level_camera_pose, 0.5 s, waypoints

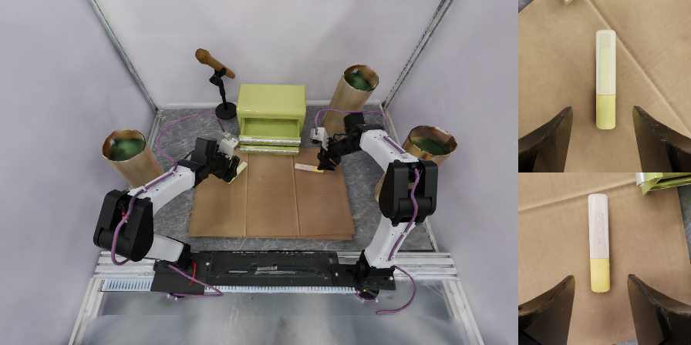R 212 772 481, -67 73 17, 23 -1 97, 52. L -140 775 454, 43 71 55, 79 0 -61, 56. Camera 853, -3 87 49, 100 3 0
R553693370433573517523499597052 L465694363543571555579500439056

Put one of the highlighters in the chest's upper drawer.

R546706372431571515522500598052 L469707369543571555578500438056
